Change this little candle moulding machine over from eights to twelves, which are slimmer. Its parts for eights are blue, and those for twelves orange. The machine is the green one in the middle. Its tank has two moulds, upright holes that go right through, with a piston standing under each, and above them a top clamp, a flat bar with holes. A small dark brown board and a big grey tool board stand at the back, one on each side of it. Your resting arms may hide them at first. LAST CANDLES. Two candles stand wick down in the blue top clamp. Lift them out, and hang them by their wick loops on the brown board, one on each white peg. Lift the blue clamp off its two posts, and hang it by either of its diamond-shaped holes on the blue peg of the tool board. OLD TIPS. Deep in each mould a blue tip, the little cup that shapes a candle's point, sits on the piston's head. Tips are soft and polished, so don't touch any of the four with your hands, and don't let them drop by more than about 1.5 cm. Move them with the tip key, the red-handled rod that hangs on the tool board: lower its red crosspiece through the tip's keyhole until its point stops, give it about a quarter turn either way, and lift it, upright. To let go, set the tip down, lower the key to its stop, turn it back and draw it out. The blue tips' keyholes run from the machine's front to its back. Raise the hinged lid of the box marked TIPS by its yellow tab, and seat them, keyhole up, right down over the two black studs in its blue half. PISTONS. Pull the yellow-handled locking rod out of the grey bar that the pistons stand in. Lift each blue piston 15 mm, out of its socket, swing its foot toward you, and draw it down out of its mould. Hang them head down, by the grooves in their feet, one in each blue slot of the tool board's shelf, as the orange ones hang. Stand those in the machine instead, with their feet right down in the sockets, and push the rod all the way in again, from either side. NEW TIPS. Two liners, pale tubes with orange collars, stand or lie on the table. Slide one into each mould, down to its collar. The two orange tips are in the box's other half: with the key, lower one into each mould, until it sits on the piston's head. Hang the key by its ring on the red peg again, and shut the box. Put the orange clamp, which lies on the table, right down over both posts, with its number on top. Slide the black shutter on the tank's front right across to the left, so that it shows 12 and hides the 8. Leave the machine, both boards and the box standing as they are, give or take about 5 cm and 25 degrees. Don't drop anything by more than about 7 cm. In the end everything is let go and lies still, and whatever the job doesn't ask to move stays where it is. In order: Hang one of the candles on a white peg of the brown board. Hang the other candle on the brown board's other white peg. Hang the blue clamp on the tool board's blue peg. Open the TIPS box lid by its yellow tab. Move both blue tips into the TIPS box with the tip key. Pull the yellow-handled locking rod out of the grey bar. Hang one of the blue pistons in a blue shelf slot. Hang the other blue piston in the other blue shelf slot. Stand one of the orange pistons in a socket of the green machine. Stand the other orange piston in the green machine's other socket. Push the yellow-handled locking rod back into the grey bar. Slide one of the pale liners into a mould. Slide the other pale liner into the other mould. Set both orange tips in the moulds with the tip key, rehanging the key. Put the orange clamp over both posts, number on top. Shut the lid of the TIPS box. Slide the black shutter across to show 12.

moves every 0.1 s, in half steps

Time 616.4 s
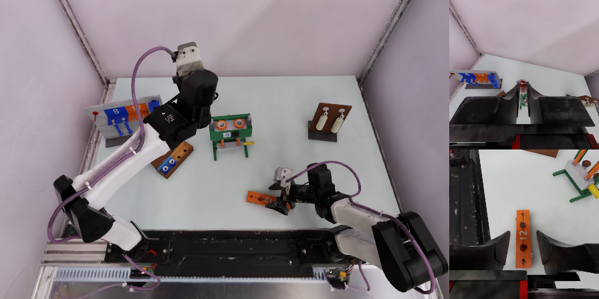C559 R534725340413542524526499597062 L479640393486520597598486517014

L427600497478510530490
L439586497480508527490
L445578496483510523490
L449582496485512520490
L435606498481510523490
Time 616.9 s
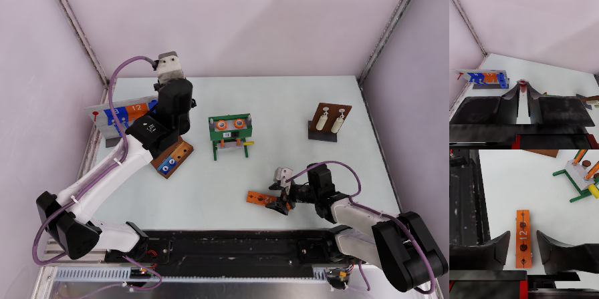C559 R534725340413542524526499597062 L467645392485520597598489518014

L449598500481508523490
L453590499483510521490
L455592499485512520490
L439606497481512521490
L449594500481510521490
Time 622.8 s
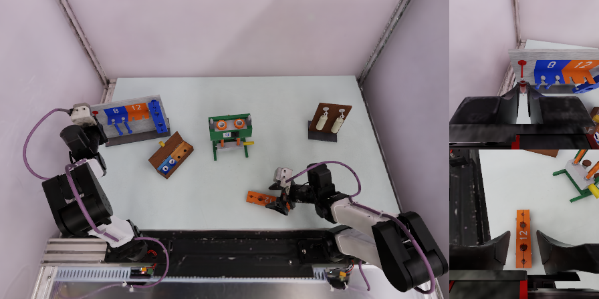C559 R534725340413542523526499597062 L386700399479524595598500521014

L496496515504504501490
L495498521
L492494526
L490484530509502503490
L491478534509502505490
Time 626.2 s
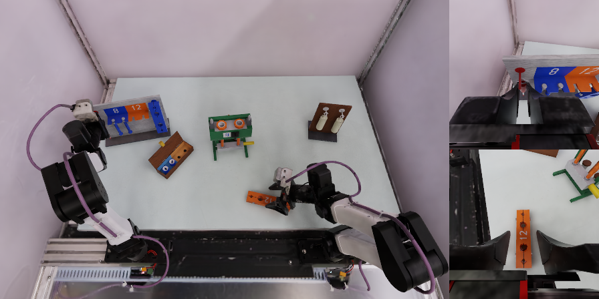C559 R534725340413542523526499597062 L386702405482523596598500519014

L512506474
L514506470
L515508465
L514506461
L512506460
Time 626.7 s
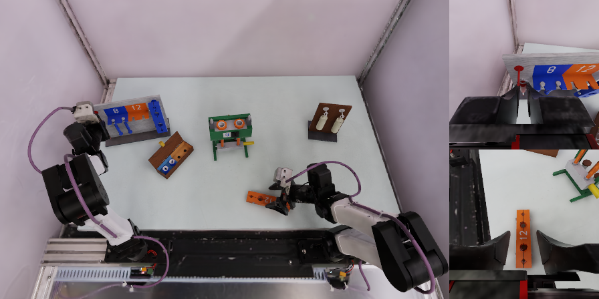C559 R534725340413542523526499597062 L387701403482520596598500518014

L507502463
L503500463
L499498464
L496496462
L493494465498494500490
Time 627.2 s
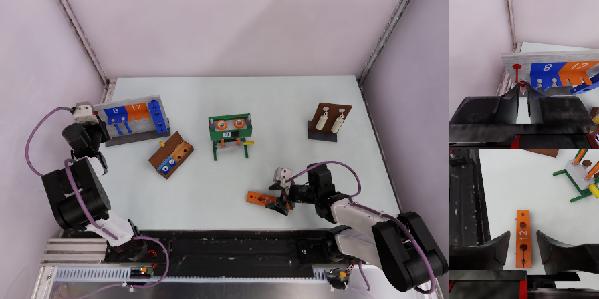C559 R534725340413542523526499597062 L388700402484521596599499516014

L491492467498494500490
L490494471500494502490
L490496475500494502490
L489496479
L489496481500494502490
L489496483500494502490
L490496485
L488496486500494502490
L488496488500494502490
L488496488500494502490
L488496488500494502490
L488496488500494502490
L488496488500494502490
L488496488
L488496488
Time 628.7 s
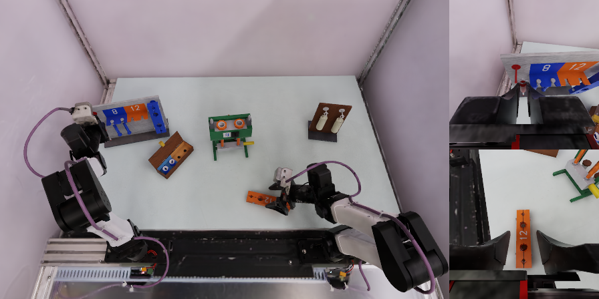C559 R534725340413542523526500597062 L388700401484522596599499517014

L488496490
L493498491
L497498492
L501500496
L508514499
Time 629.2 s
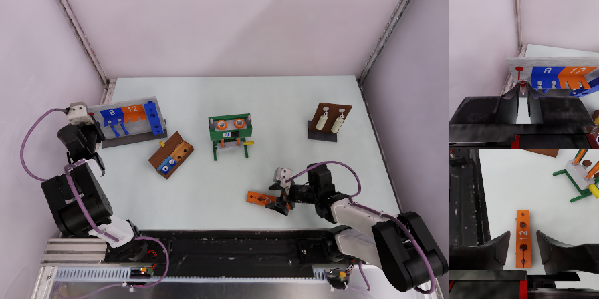C559 R534725340413542523526499597062 L384697399479519596598500522014

L515520504495506497490
L515518504495506497490
L515518504495506497490
L512518502495506497490
L510518502495506497490
L508518501495504497490
L508518501495504497490
L508518501495504497490
L506516499495502497490
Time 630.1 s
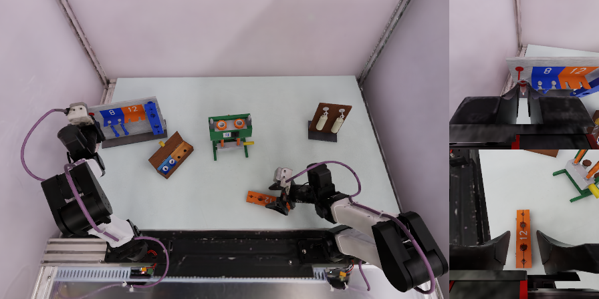C559 R534725340413542523526500597062 L385697399479519596598500522014

L506516499495502497490
L506514497
L506514497
L504512497
L504512497
L504512497
L502510498
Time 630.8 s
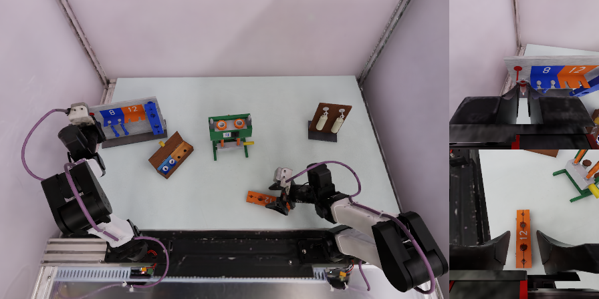C559 R534725340413542523526500597062 L385698400480519596598500521014

L501510496
L499508496
L497506496
L499506496
L499506494
L499506492
L500504490
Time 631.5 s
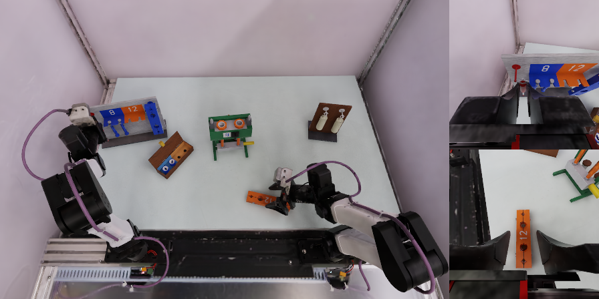C559 R534725340413542523526500597062 L386700399481522596598499520014

L499502490
L495482497505500503490
L494466501509500507490
L494462503511500508490
L496460503513500508490
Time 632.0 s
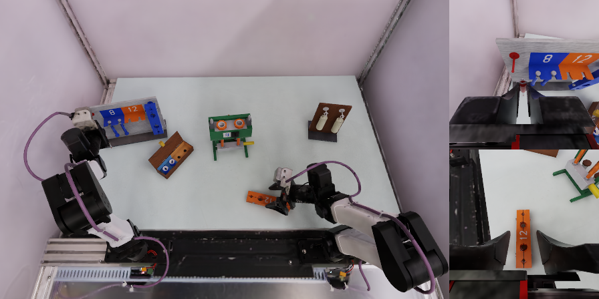C559 R534725340413542523526500597062 L387705397482528594598497520014

L494456503514500510490
L494452503516500510490
L490448503516500510490
L490446501516500512490
L488444502518500511490
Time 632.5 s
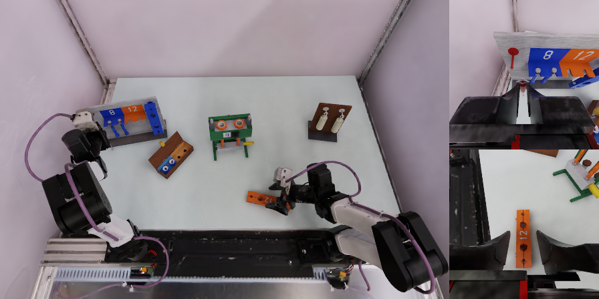C559 R534725340413542523526500597062 L388706396482529594598497520014

L486444500518500511490
L484444500518500511490
L482444503518502511490
L485442506518502511490
L485442506518504511490
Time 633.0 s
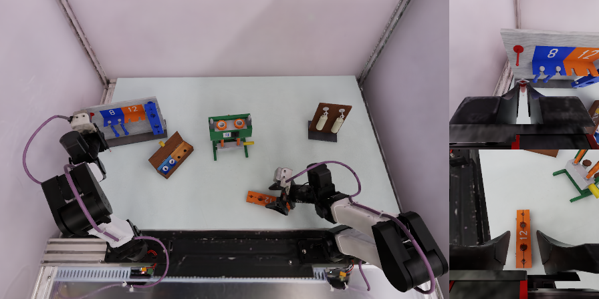C559 R534725340413542523526500597062 L386706394480530593597496522014

L487444508518504511490
L485444508518504511490
L485444510518504511490
L488444512518506511490
L490444512518506513490
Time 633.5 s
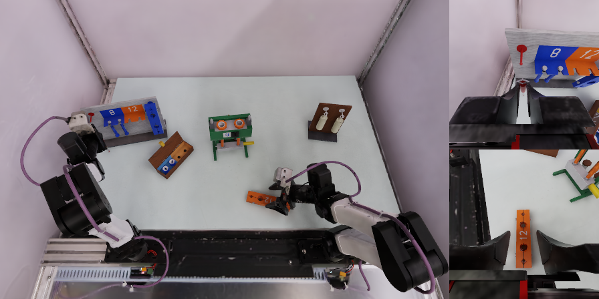C559 R534725340413542523526500597062 L385706393480530593597496522014

L492444513518506513490
L492444515518504513490
L492444515518504511490
L492446513518504511490
L492446513516504512490
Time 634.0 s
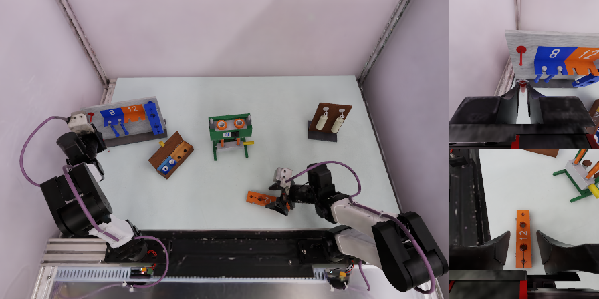C559 R534725340413542523526500597062 L384705394481528594598497521014

L492450513516504512490
L494458511514502510490
L493468509509500507490
L495480507
L497490505
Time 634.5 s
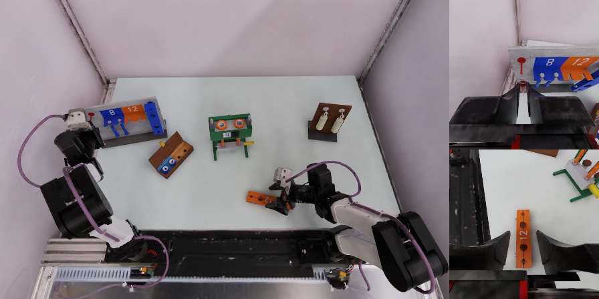C559 R534725340413542523526500597062 L384699395481521596598500520014

hold
L500504498
L500508498
L500508498
L500506498
L500506498
L500506498
L500506498
L500506498
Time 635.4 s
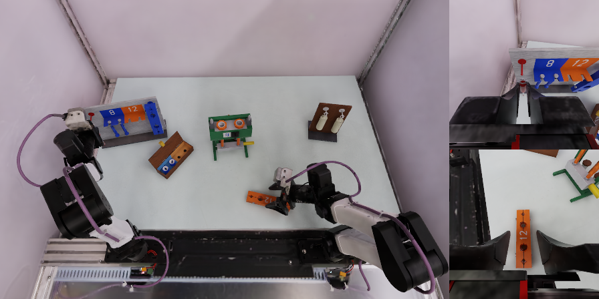C559 R534725340413542523526500597062 L383699395480521596598500520014

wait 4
L500500502
L499500504
L499500504
L497498507
L497500509
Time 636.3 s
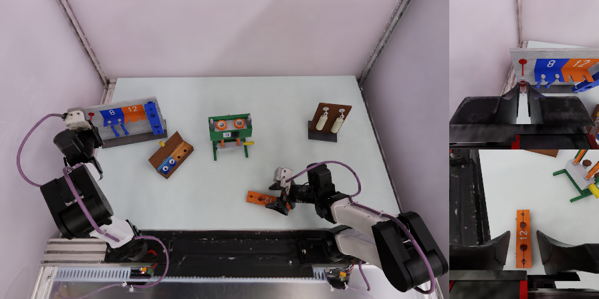C559 R534725340413542523526500597062 L383699395480521596598500521014

L497502509
L497504509
L497508509
L497510509
L497512509
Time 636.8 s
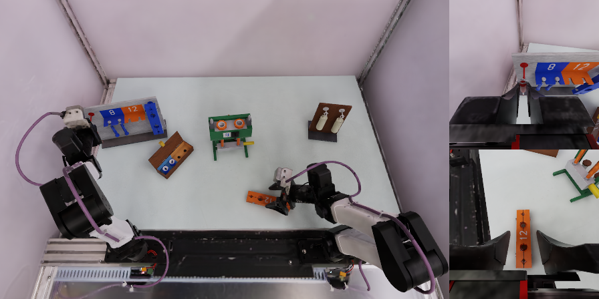C559 R534725340413542523526500597062 L382697396479519596598501521014

L499514508
L499518506
L501520506
L501520504495502497490
L501520504495502497490
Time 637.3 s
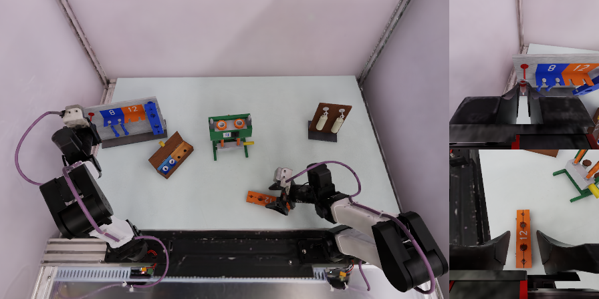C559 R534725340413542523526500597062 L382697397479520596598501521014

L503518504
L503512504
L502502502
hold
L502496502
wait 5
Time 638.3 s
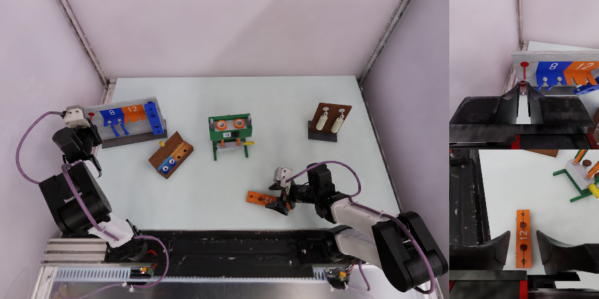C559 R534725340413542523526500597062 L382699397479521596598500521014

L504498499
L504498501
L504498501
L504496501
L504496501
L505496503
L503496506
L503496506
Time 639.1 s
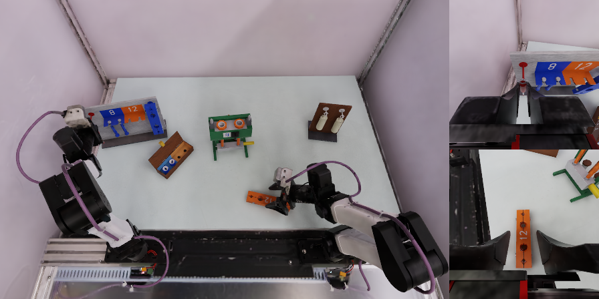C559 R534725340413542523526500597062 L382699397480522596598500520014

L501496506
L499500506
L497500509
L497504509
L497506509
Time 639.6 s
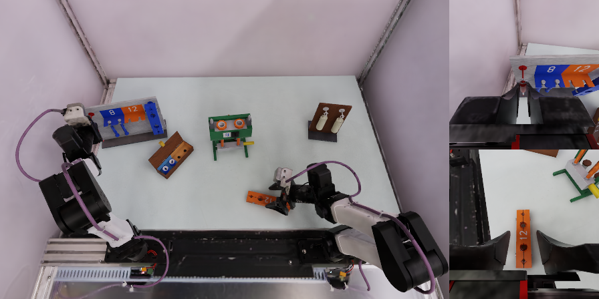C559 R534725340413542523526500597062 L382698399481520596598500520014

L499508506
L497506507
L497506507
L495506507
L495506507
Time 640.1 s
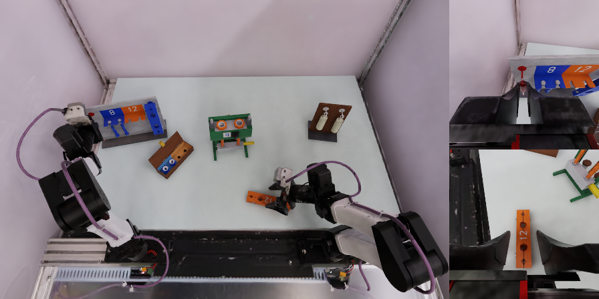C559 R534725340413542523526500597062 L382699400481521596598500519014

L495504507
L495502507
L495504509
L495504509
L493508509
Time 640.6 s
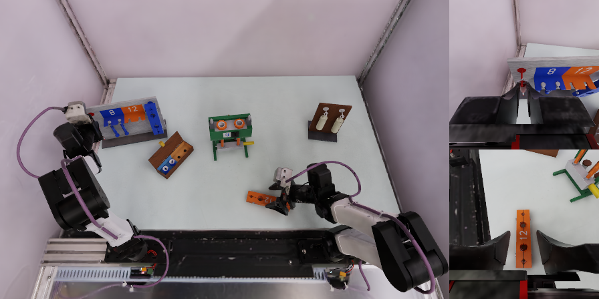C559 R534725340413542523526500597062 L383699401482521596598500518014

L493508509
L491506509
L492502511
L491500507502494502490
L491498505502494502490
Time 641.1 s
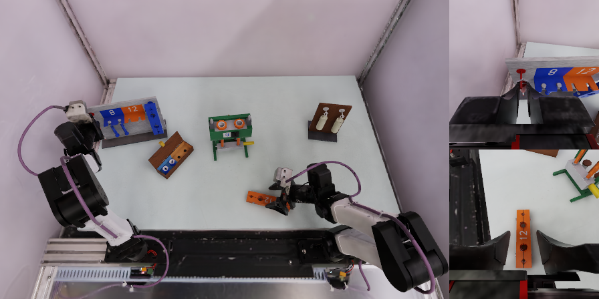C559 R534725340413542523526500597062 L382700402483522596598500518014

L492498503502494502490
L492498503502494502490
L492498503502494502490
L492498503
L494498501
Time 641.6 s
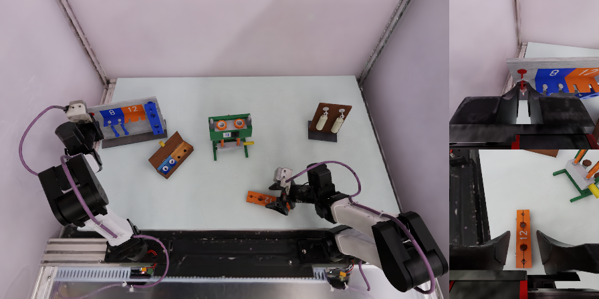C559 R534725340413542523526500597062 L382700403481522596598500520014

L496496501
hold
hold
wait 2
R500512500 L502502500
R500524500 L502504500
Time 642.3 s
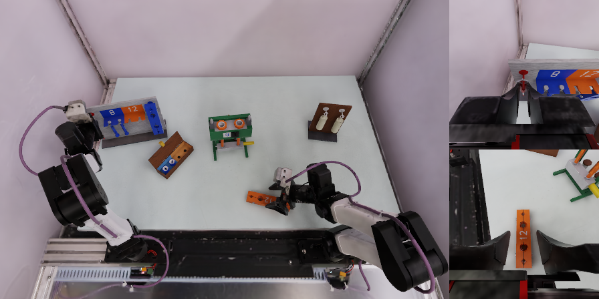C559 R534725340413543523526500597062 L381700403479521596598500521014

R498530500 L504506499
R500528500 L504508499
R498516500505498503500 L504510499
R497504507509498505500 L502512498
R497506505509498505500 L502512498
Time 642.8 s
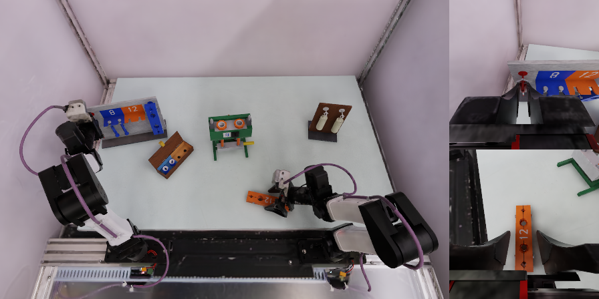C559 R534730340413544522526502597062 L381699403480520596598501521014

R498508500507500503500 L501512496
R500510498505500503500 L501510496
R500508500507500503500 L501510496
R498510500 L501510496
R500510498 L501510496
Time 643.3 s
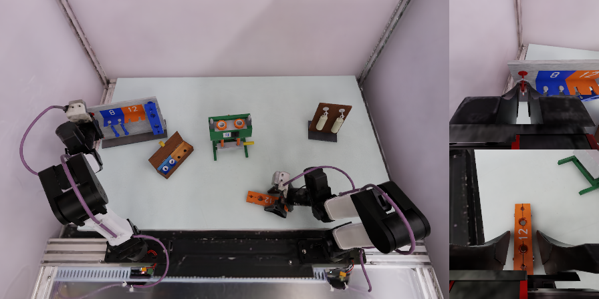C559 R534733340413543523526501597062 L381700403480520596598501521014

R500506498 L501510496
R501504496 L501508496
R503504493 L501508496
R503506493 L501506496
R503506493 L502506498
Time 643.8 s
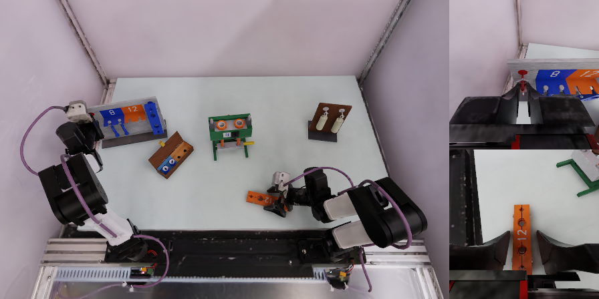C559 R534733341412542523525499597062 L382700403480521596598500521014

R503504493
R503506493
R503506493
R503506493
R503506493
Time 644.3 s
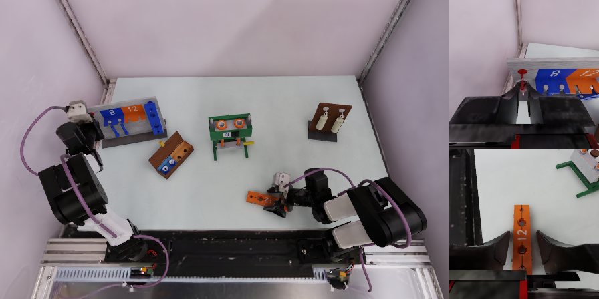C559 R534733341412541524525498597062 L382701403480521596598500521014

R503506493
R503506493
R503506493
R503506493 L500500500500500500516
R503506493 L500500500500500500516
R503508493 L500500500500500500515
R503508493
R503508491 L504500489
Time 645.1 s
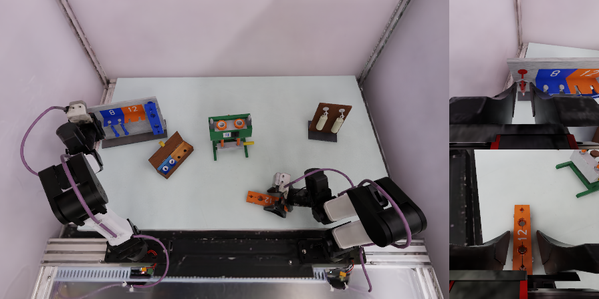C559 R534733341412541524525498597062 L382701403480521596598500521029

R503508491 L507498479
R503510491 L507496469
R503510493 L507482465
R503510491 L509462454507500505500
R503512491494500499500 L509454442507502505500
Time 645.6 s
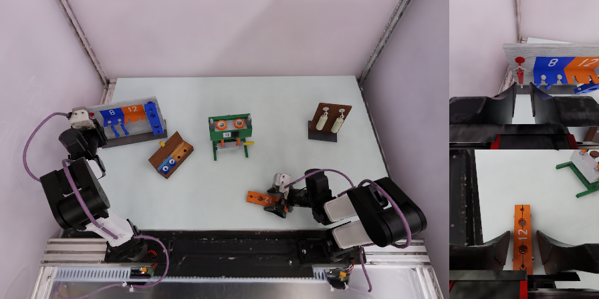C559 R534733340412541524525497597062 L384703397480523595598499521029

R503512491494500499500 L516458431503504504500
R503512491493500497500 L523466426498508502500
R503512493495500497500 L552484440484518504500
R503512493495500497500 L574502453470530504500
R503512493495500497500 L592516468458538506500
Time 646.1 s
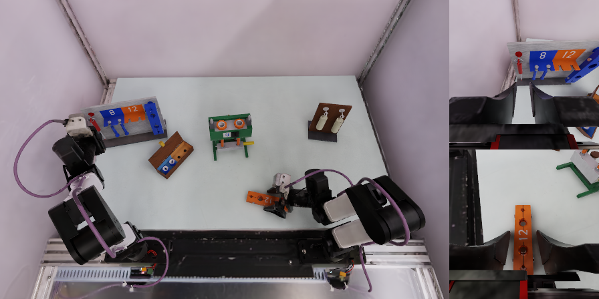C559 R534733340411540524525498597062 L389697386483525595599503517029

R503512493495500497500 L600526477452542505500
R505512493495500497500 L601518483451544507500
R505512493495500495500 L597508483453544509500
R505512493495500495500 L596506480453544509500
R505512493495500495500 L593506476453542509500
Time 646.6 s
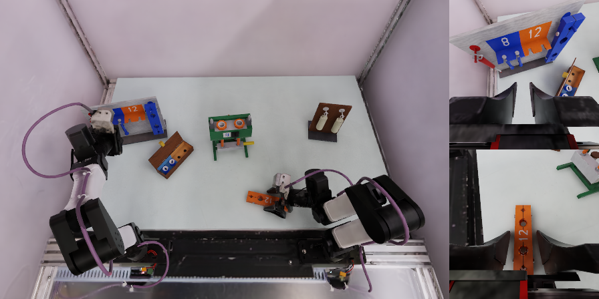C559 R534733340411540523525498597062 L408700385506549587599506489029

R505510495 L589506471453540509500
R503510495 L584510469453538509500
R503510495 L584516467449538510500
R503510495 L584520467449538512500
R503510495 L580520468451536511500
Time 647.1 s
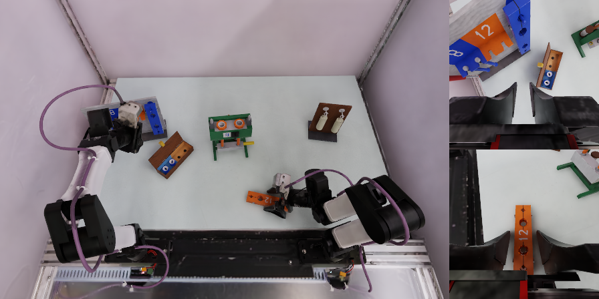C559 R534733340411540523525498597062 L426702383523570568593504463029

R503510495 L572516469455534511500
R503510495 L546510471465524509500
R503510495 L531514479475518508500
R503510495 L520518487483512507500
R503510495 L515512492489508506500
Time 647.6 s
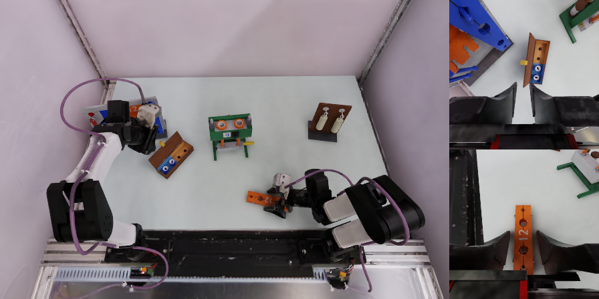C559 R534733340411540523525498597062 L435707381529581551587500451029

R503510495 L512512500492506503500
R503510495 L507510505496504503500
R503510495 L505510507
R503510495 L505506507
R503510495 L505506505
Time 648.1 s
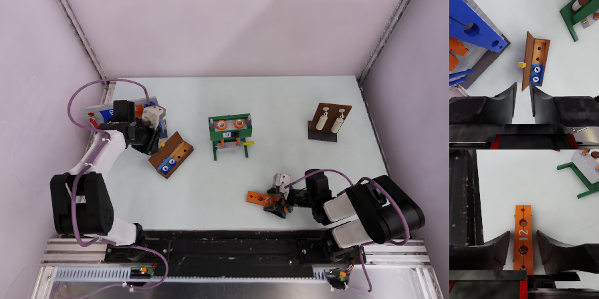C559 R534733340411540523525498597062 L437710382529583548586500450029

R503510495 L505508503
R503510495 L507514503
R503510495 L506520501
R503510495 L508522499
R503510495 L505516495
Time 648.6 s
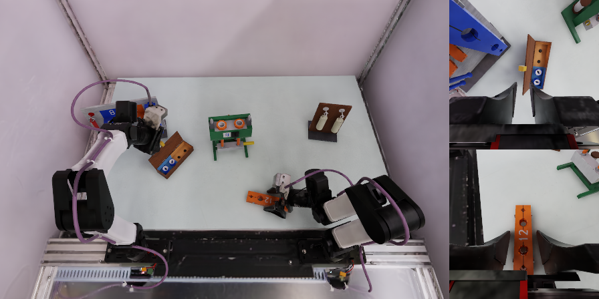C559 R534733340411540523525498597062 L437712383529582549586501449029

R503510495 L503508495
R503510495 L503504493
R503510495 L503502491
R503510495 L503504491
R503510495 L503504491
R503510495 L503504491
R503510495 L501504492
R503510495 L501504492
R503510495 L501504492
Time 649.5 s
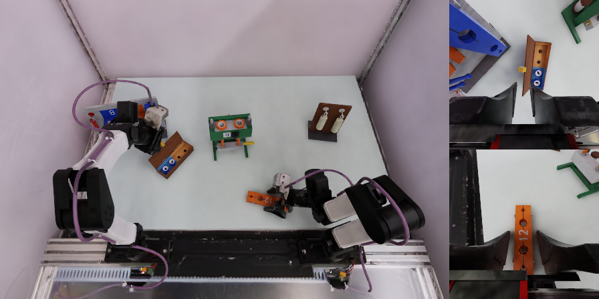C559 R534733340411540523525498597062 L438713384529582549586501449029

R503510495 L501502492
R503510495 L499502494
R503510495
R503510495
R503510495
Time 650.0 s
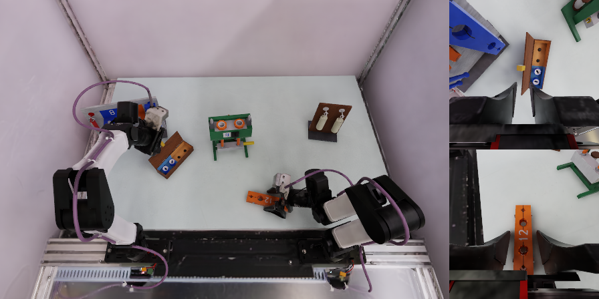C559 R534733340411540523525498597062 L438713383529583548586500449029

R503510495
R503510495
R503510495497502496460 L500506502
R503510495497502496460 L500514502
R506510499497502496460 L500520502
R506510501497504496464 L501522506
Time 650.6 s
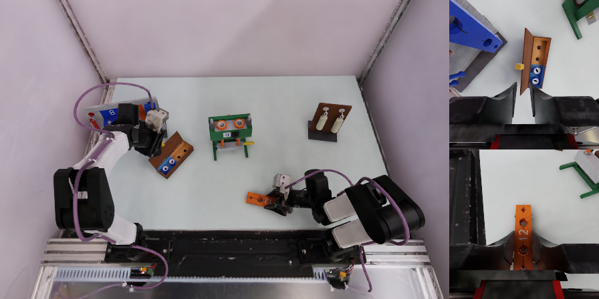C559 R533733339411540522523499597038 L438715381529584546586499449029

R506510501497504496463 L502520512
R506510501497504494463 L502518514
R506510501497504494490 L500516516506502501500
R506510501497504494490 L500516516506502501500
R505502503499502496490 L500516516506502501500
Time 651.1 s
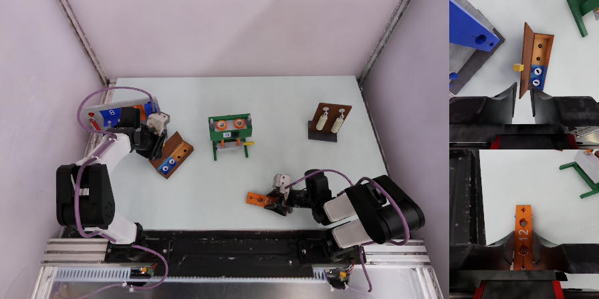C559 R533733339411540522523499597038 L438720381529585545586498449029

R505492503 L502518514506502501500
R503482506502502500490 L502510514508502501500
R501472508 L500504514508502501500
R498458514 L506496513508502501500
R495444519507502503490 L509494509508502501500
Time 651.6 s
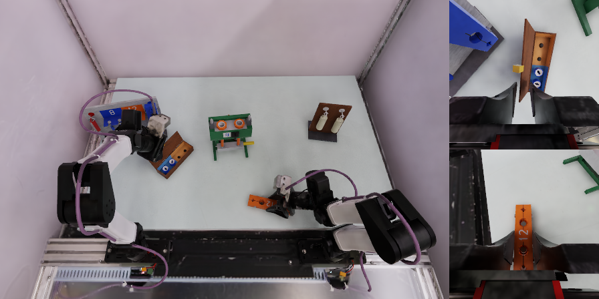C559 R535732336412543520524503597038 L438722381529584545586498449029

R494430525509502505490 L515494504506502501500
R489418536513502506490 L516494500506500499500
R484406543518502509490 L514488502508500499500
R482400543520500509490 L514482502508498499500
R484414541520500509490 L514476502510498499500
